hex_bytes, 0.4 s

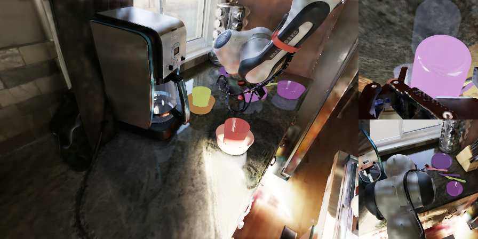R 347 408 737, 59 74 30, -45 -1 89, 88. Camera 442, 1 61 79, 100 -2 0

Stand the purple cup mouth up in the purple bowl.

7D47FF80B7FDB60802000
